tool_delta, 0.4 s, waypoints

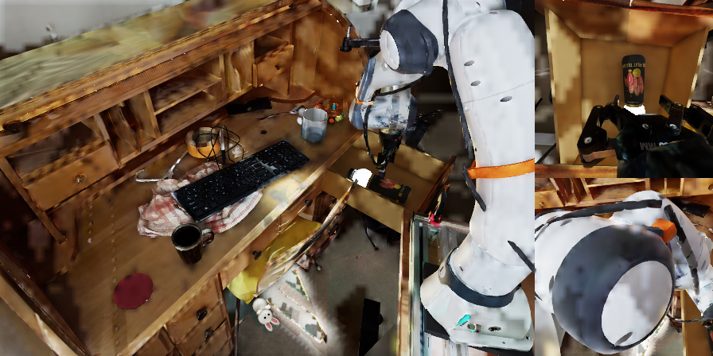R 424 795 851, 13 98 -12, -58 -2 -81, 88. Camera 750, 0 70 71, 100 0 0

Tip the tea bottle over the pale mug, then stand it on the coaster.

R472498490503511500500
